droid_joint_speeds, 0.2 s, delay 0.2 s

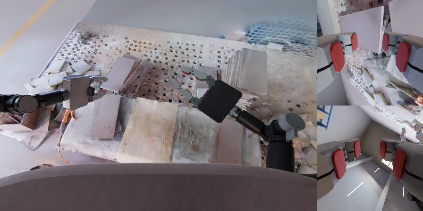R joints -90 121 -66 97 64 -74 -125, 517 -84 274, 66 75 0, -66 58 -47, 50. L joints -3 46 64 -86 48 20 -72, 592 322 94, 68 -25 -69, -65 25 -72, 62. Torso joints 188. Base. Camera 79 -3 805, 47 1 -88, 0 -100 -1

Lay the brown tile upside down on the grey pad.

[0.00, 0.00, 0.00, 0.00, 0.00, 0.00, 0.00, 0.53, 0.04, -0.06, -0.04, 0.10, 0.06, -0.04, -0.04, 0.53, 0.000, 0.000, 0.000, 0.00]
